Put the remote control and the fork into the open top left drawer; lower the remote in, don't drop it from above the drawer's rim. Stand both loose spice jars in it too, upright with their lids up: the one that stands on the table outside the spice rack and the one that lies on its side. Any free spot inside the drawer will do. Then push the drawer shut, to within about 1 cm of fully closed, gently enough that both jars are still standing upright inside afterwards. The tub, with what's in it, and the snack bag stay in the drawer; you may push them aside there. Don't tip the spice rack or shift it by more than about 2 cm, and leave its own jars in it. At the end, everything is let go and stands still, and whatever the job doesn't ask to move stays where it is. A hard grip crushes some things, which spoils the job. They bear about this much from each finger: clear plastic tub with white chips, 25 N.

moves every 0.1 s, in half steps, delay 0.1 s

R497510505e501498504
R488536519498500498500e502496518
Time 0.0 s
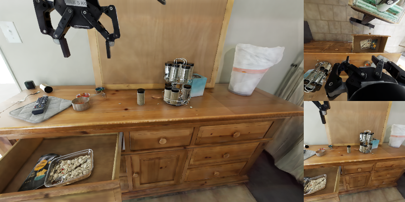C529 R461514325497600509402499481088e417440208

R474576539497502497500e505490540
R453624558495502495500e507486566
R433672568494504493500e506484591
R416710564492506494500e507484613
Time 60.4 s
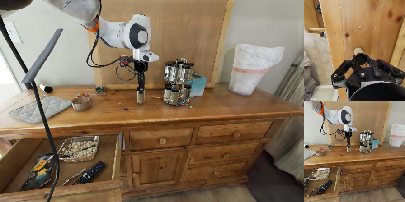C529 R485567406500600500485500599044e436481298

R504466501
R507494503
R507506503
R507506503
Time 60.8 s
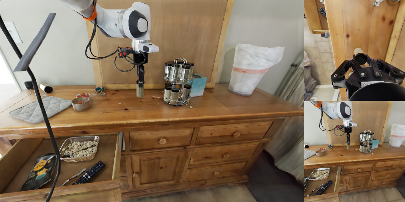C529 R485560406499600501485499599044e436478297

R507506505
R508504506
R508502506
R508500506
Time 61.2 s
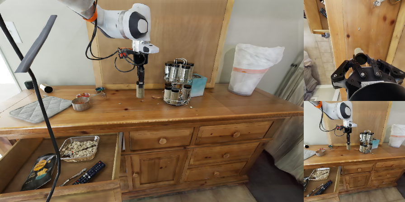C529 R485561406499600500485500599044e436479297

R505498505
R505498503
hold
hold
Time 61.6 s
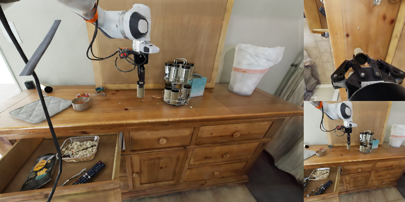C529 R486561407500600500485500599044e436480298

hold
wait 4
R473500481
R449500464
R425498447
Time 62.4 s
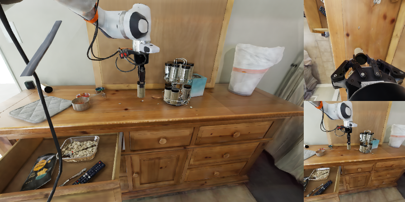C529 R486561406500600500485500599044e436479297

R429494448
R420488436
R420488428
R414490419
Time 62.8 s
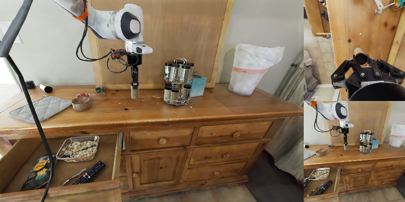C529 R477562402500600499484501599044e431472294

R430492427
R428492424
R425494421
R418494416
